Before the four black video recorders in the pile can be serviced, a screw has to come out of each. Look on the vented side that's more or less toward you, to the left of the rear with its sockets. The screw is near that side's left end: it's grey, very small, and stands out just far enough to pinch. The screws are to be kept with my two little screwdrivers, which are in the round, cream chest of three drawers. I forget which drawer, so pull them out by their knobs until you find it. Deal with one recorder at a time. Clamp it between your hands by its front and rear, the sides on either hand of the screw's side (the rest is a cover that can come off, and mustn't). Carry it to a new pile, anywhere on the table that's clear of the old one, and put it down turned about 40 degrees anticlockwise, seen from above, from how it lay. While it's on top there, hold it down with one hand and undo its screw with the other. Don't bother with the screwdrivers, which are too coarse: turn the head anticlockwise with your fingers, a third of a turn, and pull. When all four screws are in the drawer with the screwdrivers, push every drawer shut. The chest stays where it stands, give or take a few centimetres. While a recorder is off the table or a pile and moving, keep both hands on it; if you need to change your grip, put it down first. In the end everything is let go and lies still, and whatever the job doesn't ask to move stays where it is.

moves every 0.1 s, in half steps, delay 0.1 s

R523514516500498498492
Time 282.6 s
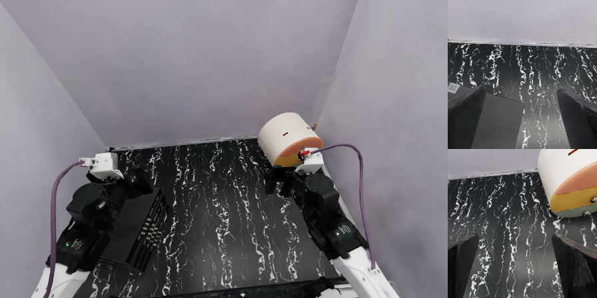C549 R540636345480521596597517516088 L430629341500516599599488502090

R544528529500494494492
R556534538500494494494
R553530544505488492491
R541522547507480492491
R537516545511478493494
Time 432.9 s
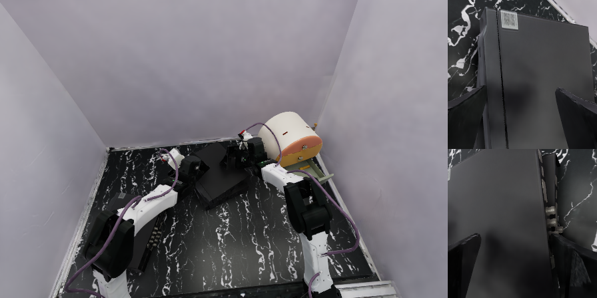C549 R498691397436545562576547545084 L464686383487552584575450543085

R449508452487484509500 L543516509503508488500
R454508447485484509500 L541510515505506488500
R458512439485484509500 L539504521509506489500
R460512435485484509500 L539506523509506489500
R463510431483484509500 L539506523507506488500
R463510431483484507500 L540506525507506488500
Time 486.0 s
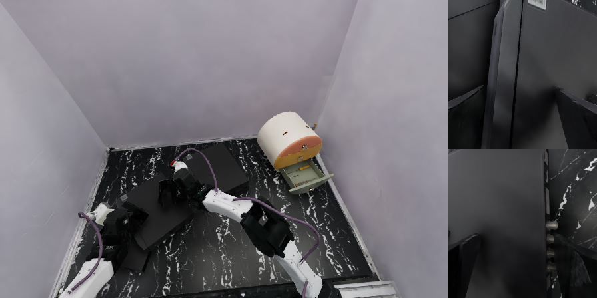C549 R435695355428553544569546557085 L408696333467558574563455563085

R481474481497494508500 L517482513509504493500
R481474483497494508500 L517482513509504493500
R481474483499494510500 L517482513509506493500
R481476485499494510500 L515482515510506495500
R481476485499494510500 L515482515510506495500
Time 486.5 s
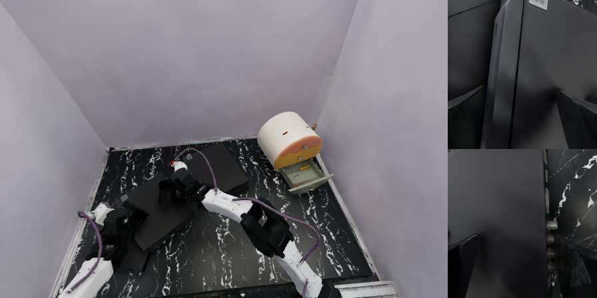C549 R435695355428554544569546556085 L408696332467559574562455564085

R481476487499494510500 L515482515510506495500
R481476487499494510500 L515484515510506495500
R481476487499494510500 L515484515510506495500
R483476487499494510500 L515482515510506495500
R481476487499494510500 L515484515510506495500
R481476487499494510500 L515482515510506495500
R483476487499494510500 L515484515510506495500
R483476487499494510500 L515484515510506495500
R479476481499492510500 L519478519510506495500
R476476474499490510500 L522474524512508495500
R472476468499488510500 L526470528514510495500
R468476464499486510500 L530466532516512495500
R466458466501486510500 L530454534514510499500
R466440468503486510500 L527440538514510503500
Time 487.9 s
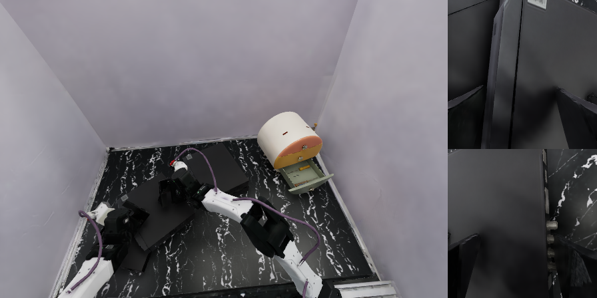C549 R435695355429555545570545555085 L409696332468559574563455564086

R466428468503486510500 L527426538512508505500
R466414468505484512500 L523416540514506505500
R466404472507484515500 L519406543518504505500
R468396476509484517500 L517402547522504505500
R469392478509484519500 L517398551524502504500
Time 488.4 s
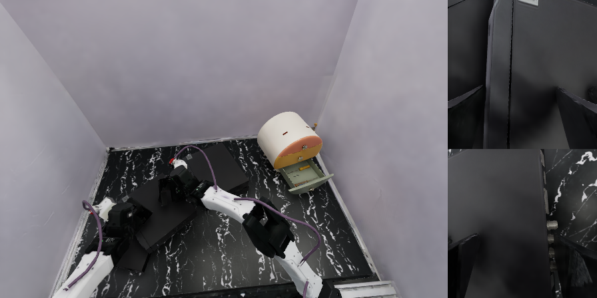C549 R437691355433559544573543553086 L412691332468565569566463565087

R471392480509482519500 L518398555526502504500
R477394484509482519500 L524400558526502502507
R481398487507482519500 L526402560528502502500
R485402487507482520500 L530406562528502500500
R487406489507482520500 L532410562528504500500
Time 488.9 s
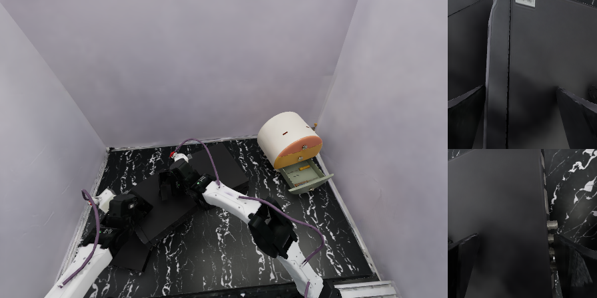C549 R440683357434559546575542551086 L415683335468565568568465565088

R489410491507482520500 L534414564528504500500
R491414491507480520500 L536416567528502498500
R492418495507480520500 L538418567528502498500
R494420496507480520500 L539420569530502498500
R496424498507478520500 L541422571530502498500
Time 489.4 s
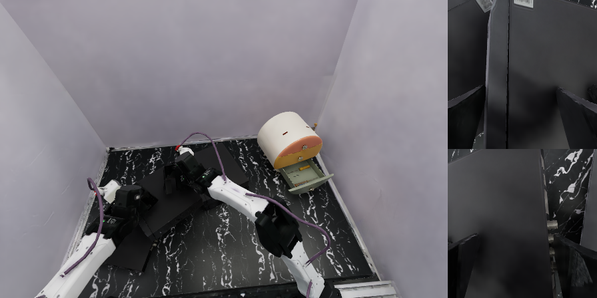C549 R446679361437560549577542548086 L420678339469566569570466563088

R498428498507478520500 L543426571530502498500
R500434500507478520500 L545428573530502498500
R500440500507478520500 L547432571530502496500
R500446498505478520500 L547436571530502496500
R502452496505476520500 L549440570528502496500
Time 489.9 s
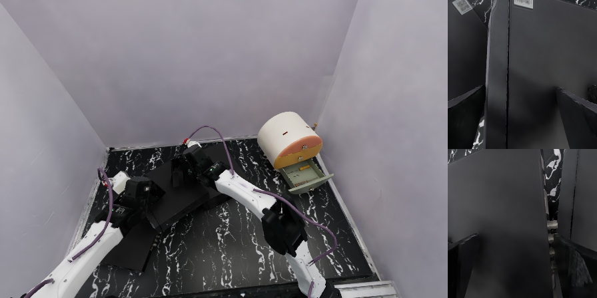C549 R453675367438560551578541546086 L427675346471565570571465561088

R502458496503476520500 L549444570528502496500
R504464496503476520500 L551446570526502496500
R502464496503476520500 L551446570528500496500
R502464496503476520500 L552444568528500496500
R502462496505476520500 L550442568530500496500
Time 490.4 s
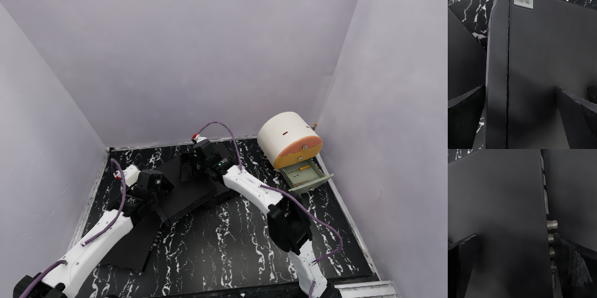C549 R461676372440561552580541544086 L434675351473565571573466560088

R500462496505476520500 L550442568530502496500
R502464496505478520500 L549442570528502494500
R500464498505478520500 L549440570528502494500
R502464500505478520500 L551440572530502494500
R500466500505478520500 L551440570530502494500
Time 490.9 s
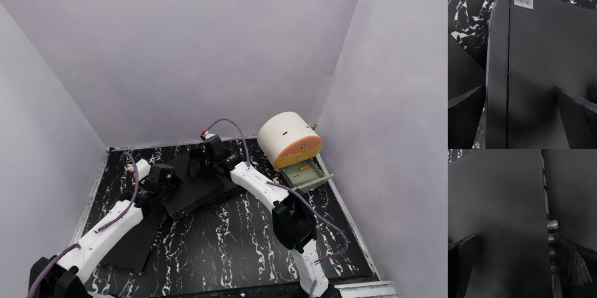C549 R469676377442561553581541541086 L441675357475566571575466557088

R500466498505478520500 L554440568530502494500
R502468500505478520500 L555440570530502494500
R502466500505478520500 L556438568530502494500
R500466500505478520500 L556438568531502492500
R500468498505478520500 L554438566531502492500
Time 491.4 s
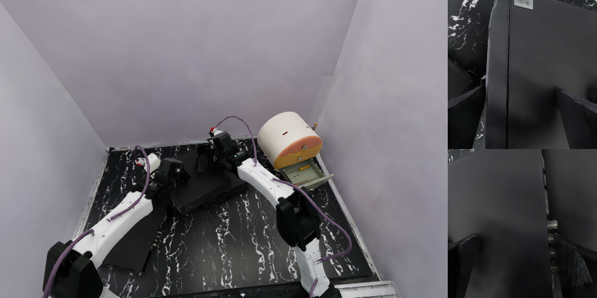C549 R476676382444561555583542538086 L448676363477566572576466555088

R500470496505478520500 L556438564531502492500
R500470496505478520500 L556440564531504492500
R500470498505478520500 L558438566531504492500
R498470500505478520500 L558438566531502492500
R498472500505478520500 L558436566531502492500
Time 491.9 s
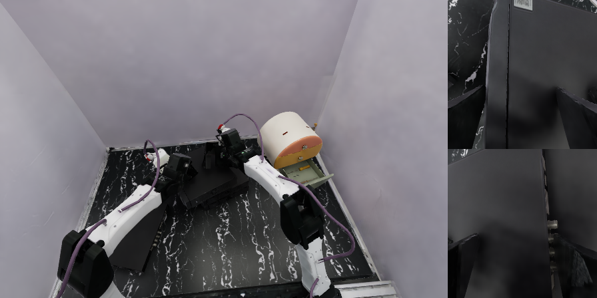C549 R483676385445562556583542536086 L454676368479566572578466553088

R498474500505478520500 L560438564531504492500
R496476498505476520500 L560438562531502492500
R496478498503476520500 L560440560529502492500
R496482498503476518500 L560440560529502492500
R494486498501474518500 L560444558529502492500
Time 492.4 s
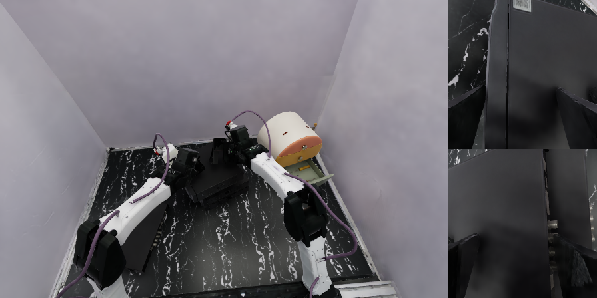C549 R490676390446561559584542533086 L461676374481566573579466551088

R492492495501474518500 L558448556529500492500
R488500495501472518500 L557456552529500492500
R486508493499472518500 L555462550529500492500
R481518491499472518500 L551470548527500492500
R477528490499472518500 L549476547527500492500
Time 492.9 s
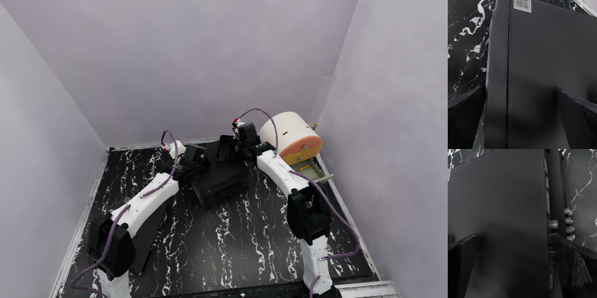C549 R496675394447560560585542533086 L466676378483565574579464549088

R475542488497472516500 L547486547527500492500
R473552488497472516500 L545494545527500492500
R469556486495472516500 L541494543529498492500
R465560484495472516500 L537494541529498490500
R464574473487472513500 L534502534525500492500
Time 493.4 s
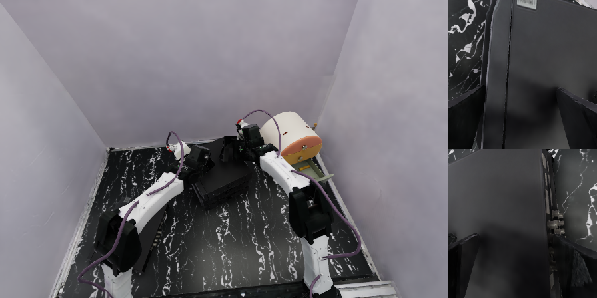C549 R499679396447559561585541533086 L469681380484565575579463549088

R464588465481474511500 L532510528520500493500
R473596462475476508500 L523516522516500497500
R482600463474480506500 L517520519512500501500
R499588480478482506500 L487524507510492501500
R518580497480484505500 L460528497508486501500
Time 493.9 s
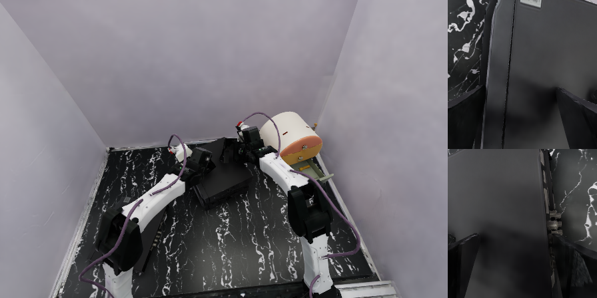C549 R499682396447559560584542534086 L469683380483564575579463549087

R518578497480484505500 L460528495508486501500
R531570514484488503500 L439532486502482504500
R544566527488494499500 L419536480497478508500
R552564534490496497500 L409538476493476510500
R552566530492500495500 L415536476491480513500
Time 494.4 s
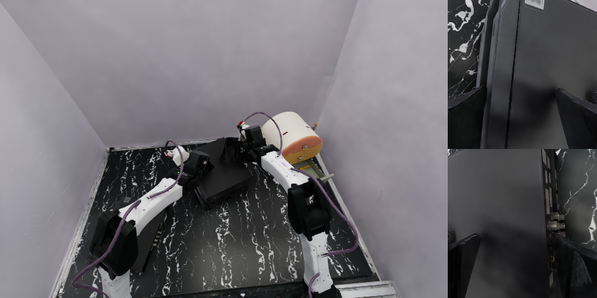C549 R499681396440557556580548538085 L468684379486561578574455550085

R554568528493502491500 L421528481491482519500
R554572526493504489500 L423526481490484523500
R554572526493506489500 L423526481490484523500
R556572526493506489500 L423526481490484523500
R554572526493506489500 L423526481490484523500
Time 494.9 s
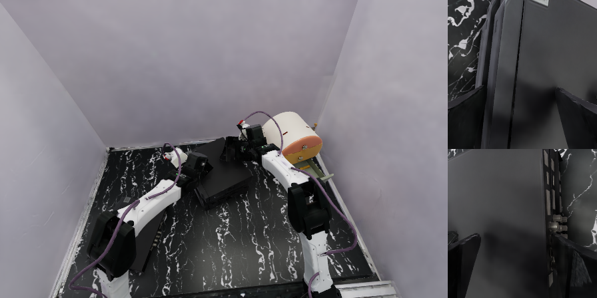C549 R499681397438556554578549539085 L467685379487562578573453550085

R551570523493506489500 L427526481490484525500
R547568521491508487500 L433524483490486525500
R519520517502500496500 L456504497499492516500
R495484516510496501500 L480484507508496507500
R495484514510498499500 L485486507508498505500
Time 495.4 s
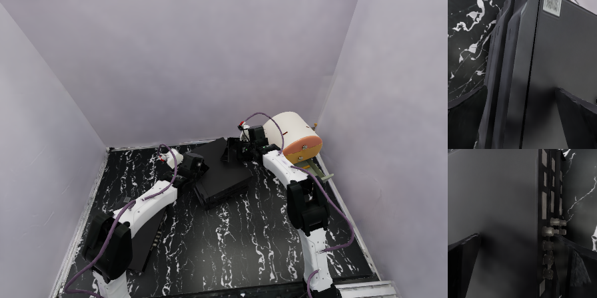C549 R499684398434555551575551543085 L463684378483562577572454552085

R497486514508500499500 L493486510508498503500
R499490508506502498500 L497486508508498503500
R500490506 L497486508506498502500
R500490504 L497486508506498502500
R500490504 L497486508506498502500
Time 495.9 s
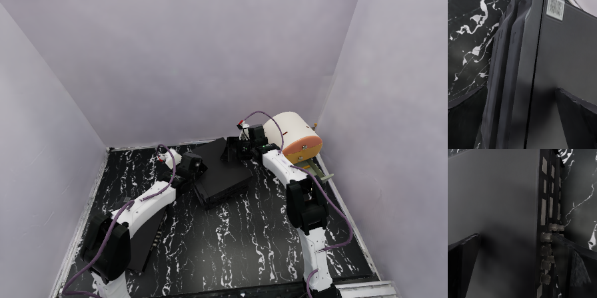C549 R499683399433553552574549545085 L462684378483561577572454552085

R500492502 L497486508506498502500
R502492502 L497488508506498502500
R500492502 L499488508506498500500
R500492500 L501488508506498498500
R498492498 L504490506
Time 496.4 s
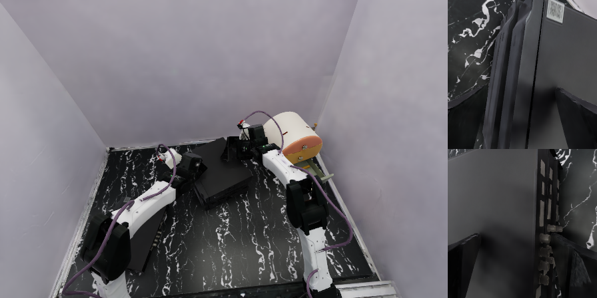C549 R499683400434553553575548544085 L461684379482560578573455552085

R498492498 L504492504
R498492498 L504494502
R500492498 L504496502
R500492498 L502496500
R500492498
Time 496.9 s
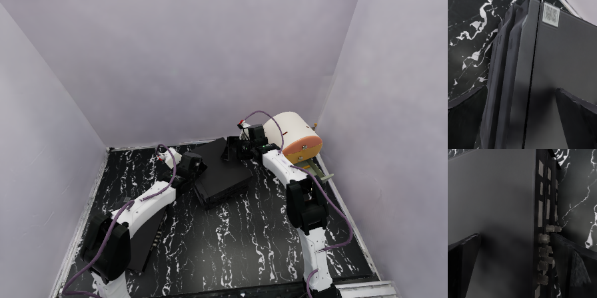C549 R499683400435554553576548544085 L461683379482559579573454551085

R500494498
R508468495 L502462496498502500490
R517444491 L500426496496506500490
R523418480 L506414494494514500483
R528396468 L511418493492522501489
R528402468 L509456485486524503492
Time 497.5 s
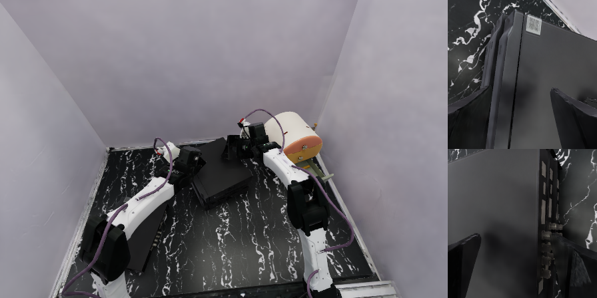C549 R501677398435553554576548544085 L462671381484556581573451548066

R523416449498500506500 L517496481478532506485
R517434433493500510500 L525518482473540508486
R511462429489500509500 L527524486476538506489
R502486414485504515484 L533528490476542506485
R494500409485506519484 L537534492474544506485
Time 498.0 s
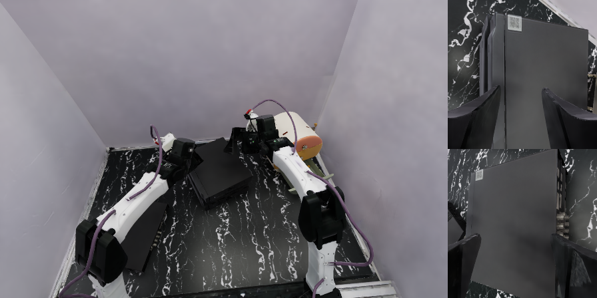C549 R504660390434548558575550544080 L465666380496561579581455539048

R488512409482506523489 L539542493473544508489
R478508412488508527485 L539550493471544508485
R466502415492510532486 L537556488471544508486
R460508409494510534490 L537552488471544508489
R468504438496510528500 L529546490476534506500
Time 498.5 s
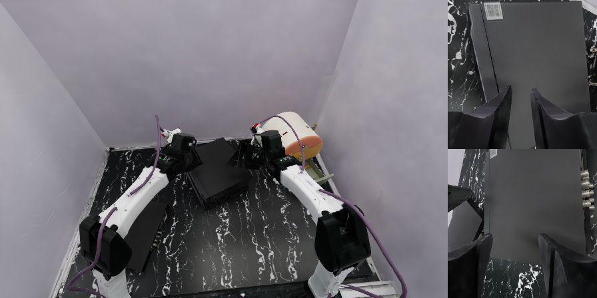C549 R502663369431544557569564534056 L470667380512568572589461523024

R472504446496512528486 L527544490478532506486
R474506446496514530486 L525546488478532504486
R473518426492516532489 L527548490476534504490
R476512440492512526500 L523546492478528504500
R474508444496512526485 L521548491480526505500
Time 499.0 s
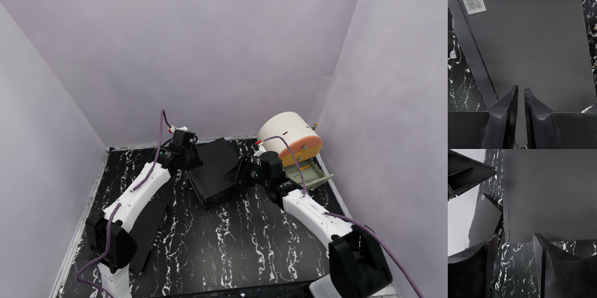C549 R498663356428535561560575528040 L473668380519572566592464513009

R476512446496516528486 L519552487480524505500
R476530438492516526490 L519550487482522503500
R472546438492514526495 L515552491482518503500
R473546452494514524495 L513554491484514501500
R484542473497514520500 L511550493486512501500
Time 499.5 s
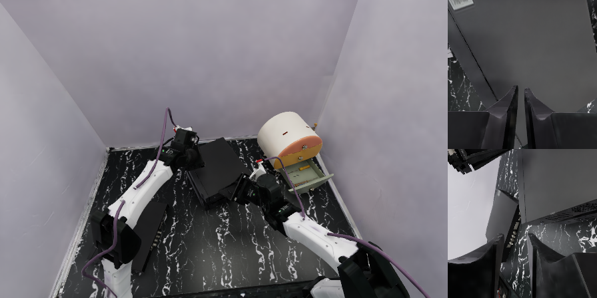C549 R494668344428527563551583523024 L475671379523575562594465507009

R485546489497510514500 L508550495486510501500
R488540503501508510500 L508556495486508501500
R486552505500506506500 L506558494486508501500
R488562499 L506560494486508501500
R490560499 L508558495488508501500
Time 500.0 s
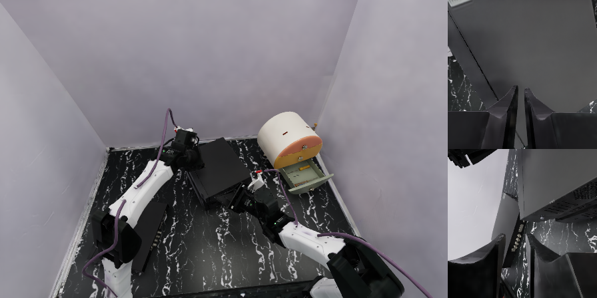C549 R491674343429522566546586521024 L475673378523576560594466507009

R492550501 L510552499490508499500
R492548501 L510548499490508499500
R492552497 L510544499490506499500
R492554495494500496500 L510542501492506499500
R492554495494500496500 L510544499490506499500
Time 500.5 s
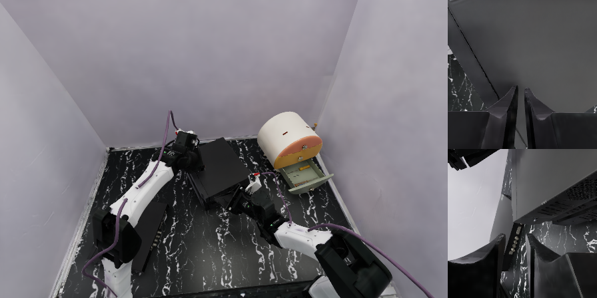C549 R489677344429520567545586522024 L474675378523577560594467507009

R494556496494500496500 L510546499490506499500
R496550494494502496500 L510544499490506499500
R498546494492500495500 L510544499490506499500
R501538492492500495500 L510542499490506499500
R500536494492500495500 L510542499490506499500
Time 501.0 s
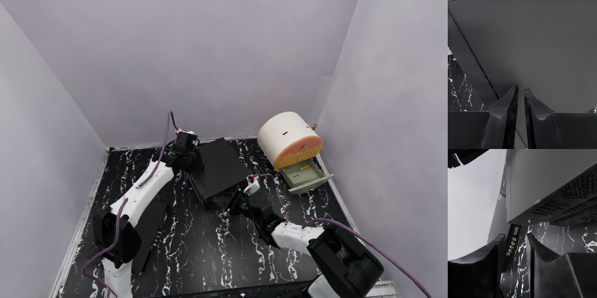C549 R489678344429520567545587522024 L475676378523577559594466507009

R502538494492500493500 L508540499492506499500
R502538494492500493500 L506532496494506500500
R503536492494500494500 L502514498
R502528494494500496500 L502506498
R500514496 L500506496
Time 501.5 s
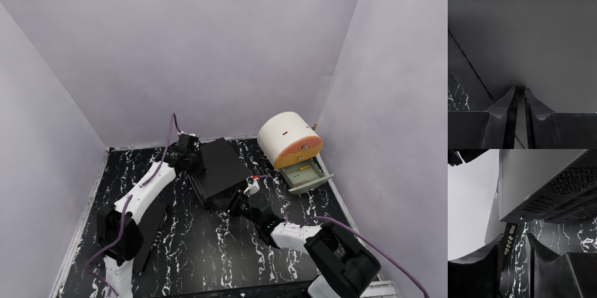C549 R489683343429524566547586519024 L476680378525578557594466505009

L500508494
R498496500 L500506496
L498506496
L498506494
L498506494
L498506496
L498506496
L498506496
R499500512 L498510494496500502500
R497504520500502500500 L498514494
R497504522 L498516494
R494500526 L496516494
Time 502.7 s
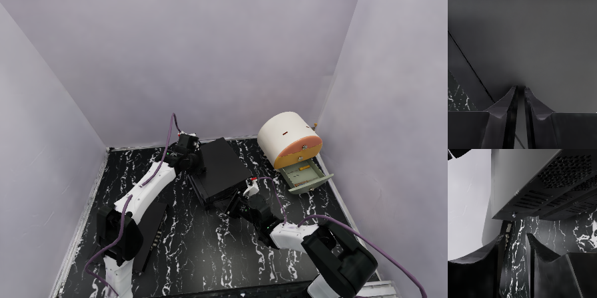C549 R489687344430527566549586517024 L476680378526578557594466505009

R492486532504504502500 L496514494494500502500
R490478531506504504500 L498516494494500504500
R492476530506504504500 L498514494494500504500
R494478528504502504500 L496516494494500504500
R492476528504502504500 L498514494494500504500
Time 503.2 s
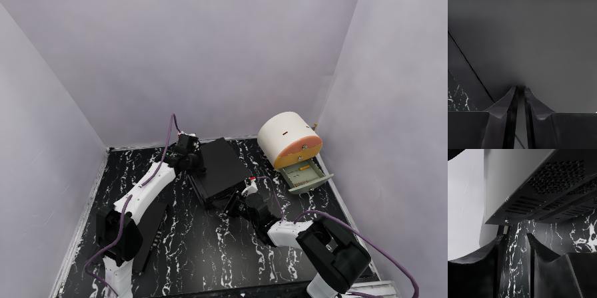C549 R487686346430526567548586518024 L476680378526578557594465505009

R492476530506502504500 L496514494494500504500
R494480526 L498514494494500504500
R497484522 L498514494494500504500
R499484520 L496514494
R499482520 L496514494
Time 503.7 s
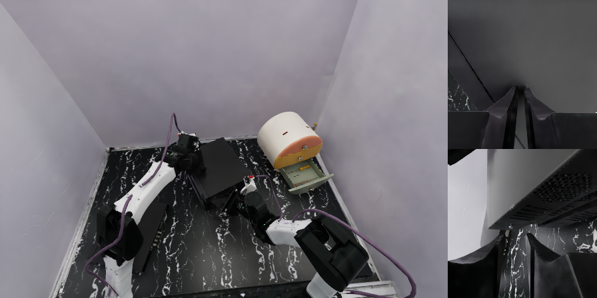C549 R487686347430525567548586518024 L476680378526578557594466505009

R499482520 L498514494
R499482520 L498512496
R499484516 L498514496
R501492510 L498512496
L498514494
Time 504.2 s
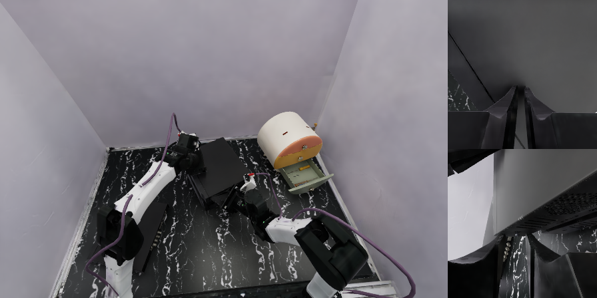C549 R486683349430523568547586519024 L476680378526578557594466505009

L498514494
L498514496
L496514494
L498514494
R500502500498500500476 L498514494
R500502500498500498476 L496514494
R500502500498500498485 L496514494
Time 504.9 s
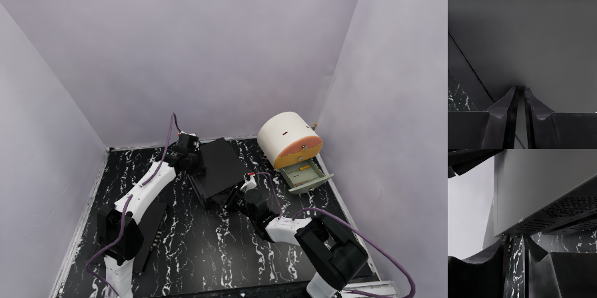C549 R487684349431524568547586518004 L476680378525578557594466505009

L498514494
L498514494
L498514494
L498512496
L498512494
L498512496
L498512496
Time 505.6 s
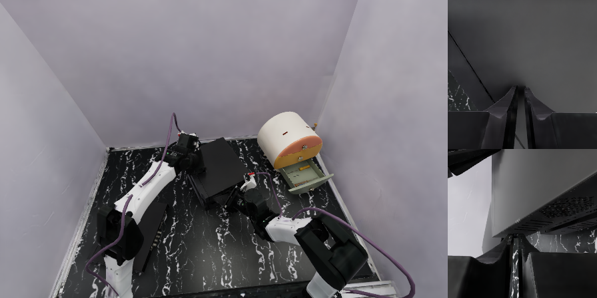C549 R487684349431524568548586518004 L476680378525578557594466505009

L498512496
L500512496
L500512496
L498512496
L498512496
L498512496
L498512496
L498512496
L498512496
R500498498507500492496 L498512496
R500498500511500483496 L500512496
R500498500518500469496 L498512496
R500498500525502458496 L500512496
R502498500529502450496 L498512496
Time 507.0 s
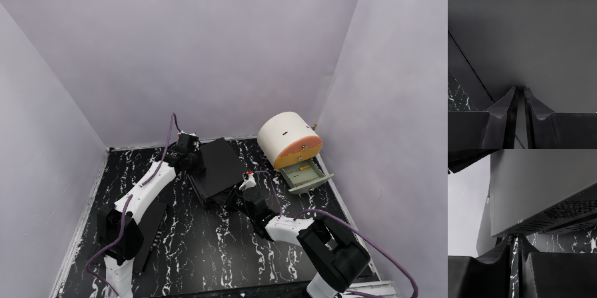C549 R486684349434529569558578523004 L476680378525578557594466505009

R502498500532502446496 L498512496
R502498500532500446496 L498512496
R502498500532500446496 L500512496
R500498500532500446496 L498512496
R502498500534500444496 L498512496
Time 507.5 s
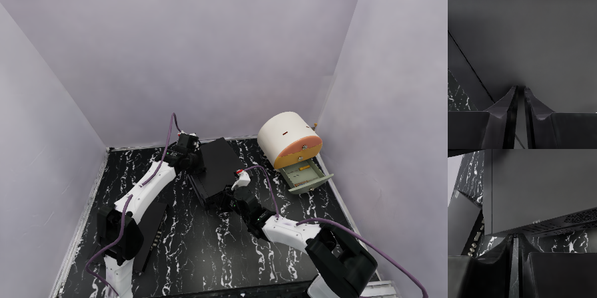C549 R485684349443536574578551535004 L476680378525578557594466505009

R502498500534500444496 L500512496
R502498500534500444496 L498512496
R502498500532500446496 L500512496
R500500500532500446496 L498512496
R498500502532500446496 L498512496
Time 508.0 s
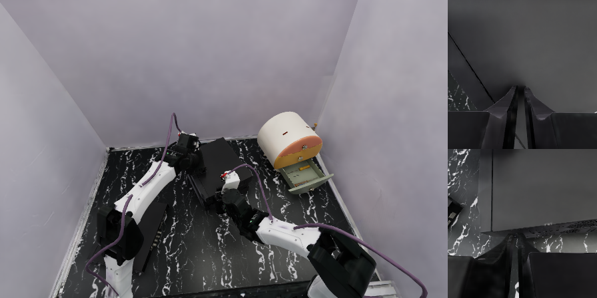C549 R485684348455539580589517542004 L476680378526578556594465504009

R498500504534500446496 L496512496
R496500504534500446496 L496512496
R496500504534502446496 L496512496
R496500504532502446496 L496512496
R496500504532502446496 L496512498
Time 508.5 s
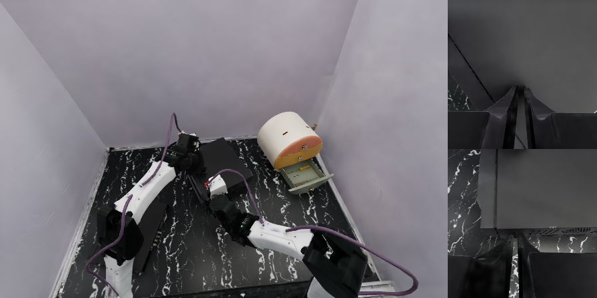C549 R484685347466537586588479544004 L476680378526578556594465504009

R496500504532502448496 L496512498
R496500506534502448496 L496512498
R496500506534502448496 L498512498
R496500506534502448496 L498512498
R496500506533502450496 L498512498
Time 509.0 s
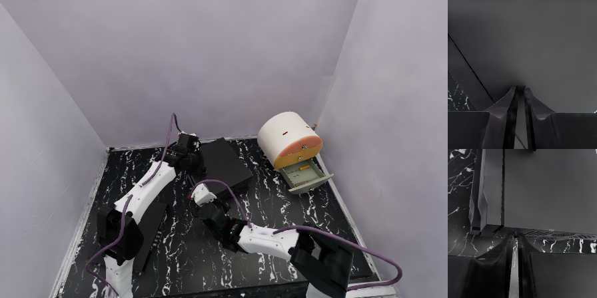C549 R484686347476531592574445538004 L476680378526578556594465504009

R495500508533502450496 L496512498
R495500508533502452496 L496512498
R493500508533500452496 L496512498
R493500508533500452496 L496512498
R495500508533500452496 L498512498
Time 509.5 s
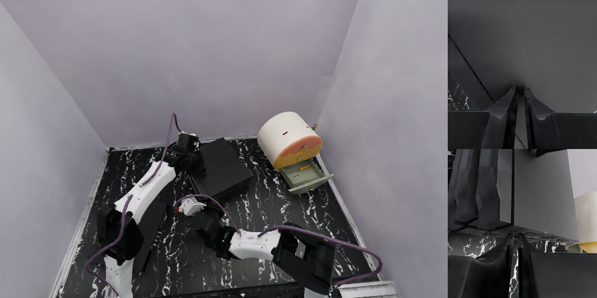C549 R484687347483522596553420528004 L476680378526578556594465504009

R495498508526500468496 L496512498
R498496504517500483496 L498512498
R500496498510498497496 L498512496
R500498494508498505496 L498512496
R503498490507498509496 L498512496
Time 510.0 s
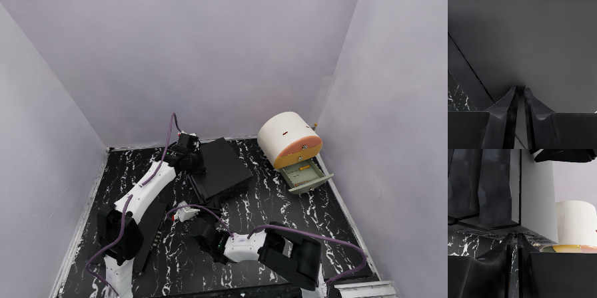C549 R484688347486517598538410521004 L476680378526578556594466505009

R507498486505498508496 L498512496
R511496485505500508496 L498512496
R511496481506500506496 L498512496
R513488481504500506496 L498512496
R513480481504500504496 L498512496
